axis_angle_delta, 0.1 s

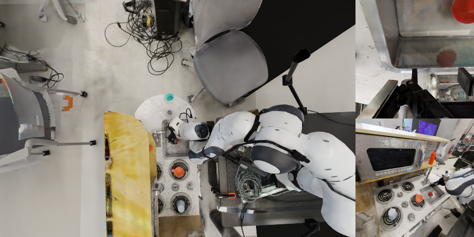R 634 -190 28, 51 4 -86, -6 100 1, 60. Camera 565 -215 1078, 0 -6 -100, -100 0 0

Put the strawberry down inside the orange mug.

position: -5.3 2.1 4.1; rotation: 0.01 0.86 -0.52 13.3; gripper: 7.4
